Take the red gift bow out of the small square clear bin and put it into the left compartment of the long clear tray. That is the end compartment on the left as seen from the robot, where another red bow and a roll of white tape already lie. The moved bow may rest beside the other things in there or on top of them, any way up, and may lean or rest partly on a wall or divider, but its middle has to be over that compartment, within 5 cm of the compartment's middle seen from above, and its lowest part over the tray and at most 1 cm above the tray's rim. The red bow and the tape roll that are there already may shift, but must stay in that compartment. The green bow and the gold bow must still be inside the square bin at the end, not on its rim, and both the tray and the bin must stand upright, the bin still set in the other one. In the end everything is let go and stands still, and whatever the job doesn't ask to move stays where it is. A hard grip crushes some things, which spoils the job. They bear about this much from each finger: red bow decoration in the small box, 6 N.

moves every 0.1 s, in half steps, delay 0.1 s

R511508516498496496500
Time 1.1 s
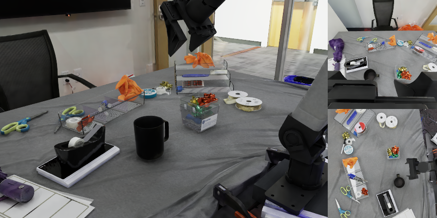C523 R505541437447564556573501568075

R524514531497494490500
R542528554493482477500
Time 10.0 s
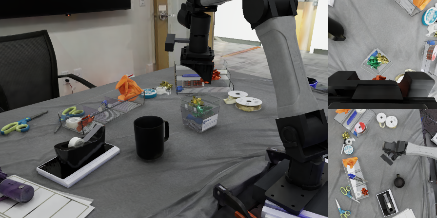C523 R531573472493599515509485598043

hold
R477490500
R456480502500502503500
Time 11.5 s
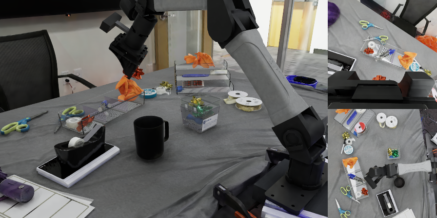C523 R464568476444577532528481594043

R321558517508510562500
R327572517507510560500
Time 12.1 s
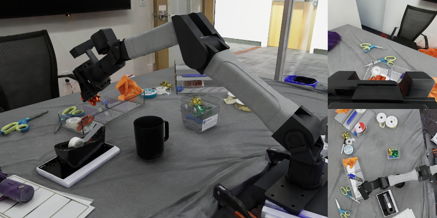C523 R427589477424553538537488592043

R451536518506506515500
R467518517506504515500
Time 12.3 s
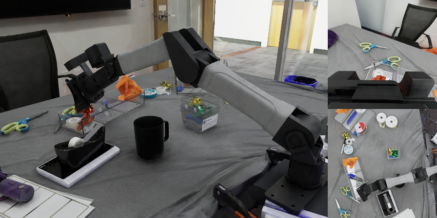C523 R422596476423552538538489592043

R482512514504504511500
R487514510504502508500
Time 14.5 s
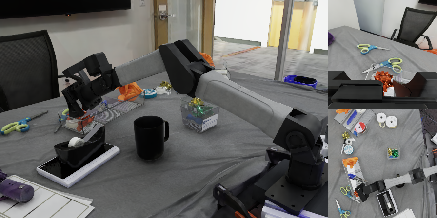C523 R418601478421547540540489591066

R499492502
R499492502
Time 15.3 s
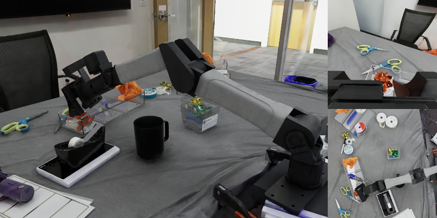C523 R418597479421545541541488591066

R535318474497508508500
R558346456486512499500
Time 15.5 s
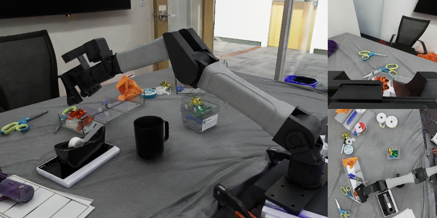C523 R418584479420541543542487590066

R583408437471516485500
R594462428463518477500
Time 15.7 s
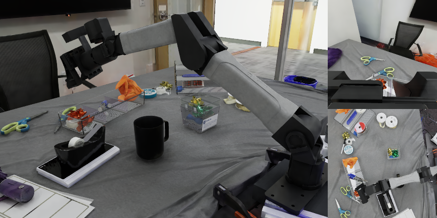C523 R422570476420540545544489589066

R592506429462518471500
R588530434463516469500
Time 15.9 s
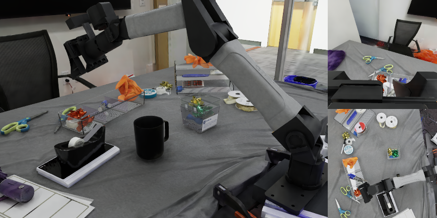C523 R428565472424546545548493588066

R572534444469514474500
R558522453476510479500
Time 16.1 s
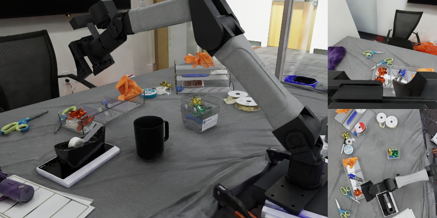C523 R435568469429555544551497586066

R535502467484506488500
R520484477491504496500
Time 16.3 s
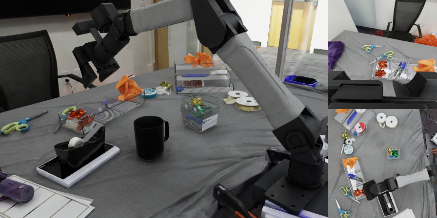C523 R439571466434562542553498585066

R510476483
R508472486
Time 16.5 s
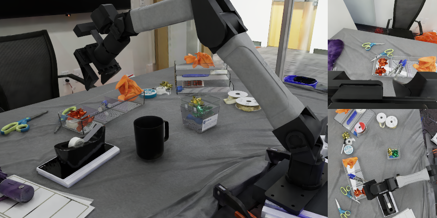C523 R440572465435564542553499585066

R505470486
R505472486
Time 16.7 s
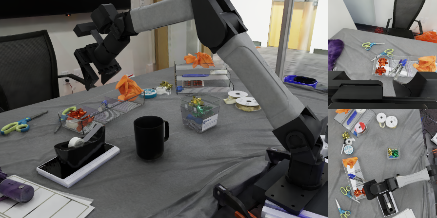C523 R440572465435564542554499584066

R504474488
R502484491
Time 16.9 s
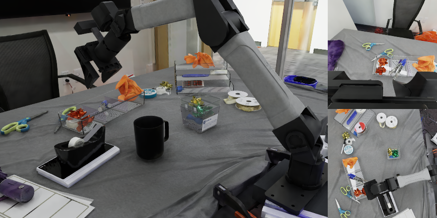C523 R440570465435564542554500584066

R499498494
R500512497
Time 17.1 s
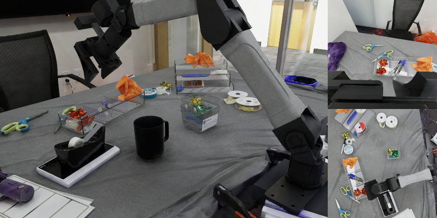C523 R440567464434562542554500584066

R501516498
R500514500
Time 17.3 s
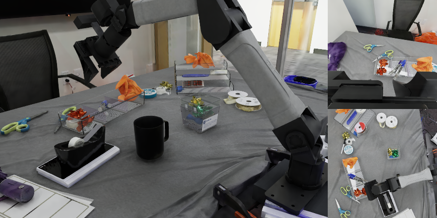C523 R440567464434563542554500584066

R500512500
R499510502
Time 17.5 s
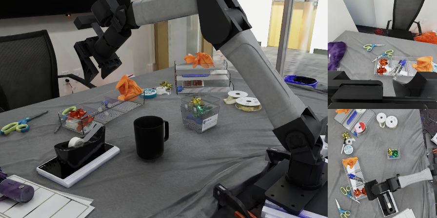C523 R441567463435563542554501584066

R499510502
R499510502
R499510502
R499510502
R499510502
R499508502
R499508502
R499508502
R499508502
R499508502
R499506502
hold
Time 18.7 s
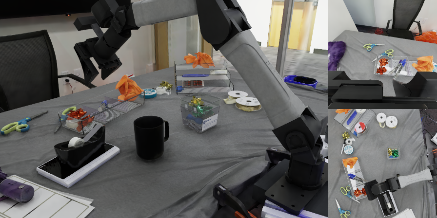C523 R441568463435564542554501584066

hold
hold
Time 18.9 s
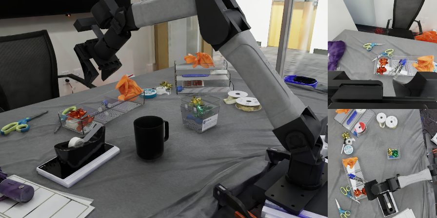C523 R441569463435564541554501584066

done
